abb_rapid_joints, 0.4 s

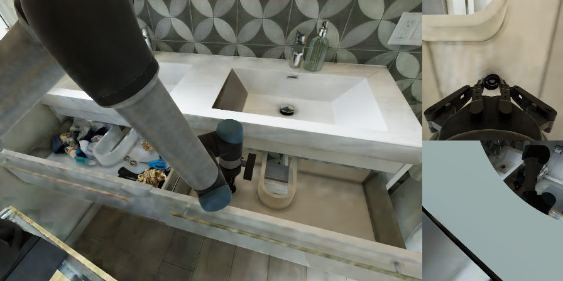R joints -235 -30 102 -162 -90 35, 448 -403 -230, 0 0 -100, -100 0 0, 35. Camera 28 -505 445, 66 26 -70, 30 -95 -6
MoveAbsJ [-234.9,-30.1,102.3,-162.3,-90.0,35.2], vmax, fine, tool0;
g_MoveTo 34.7;

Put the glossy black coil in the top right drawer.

MoveAbsJ [-234.8,-28.2,101.3,-163.2,-90.0,35.3], vmax, fine, tool0;
g_MoveTo 0.0;
